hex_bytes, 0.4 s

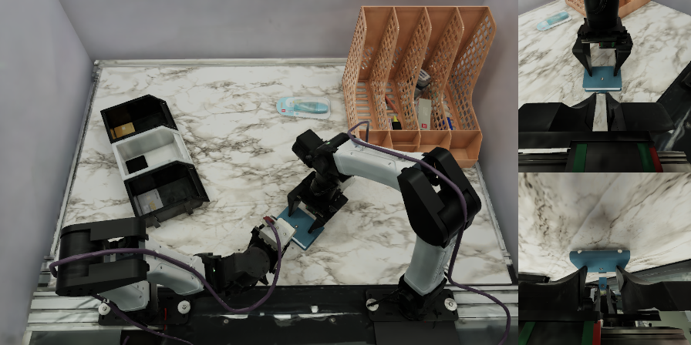R 109 921 379, -12 98 -13, 73 0 -69, 61. L 51 888 317, 62 31 72, 75 2 -66, 20. Camera 955, 0 87 49, 100 0 0

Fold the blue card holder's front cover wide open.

8027FC8008008008004F07C08097EE7F87C68029C5
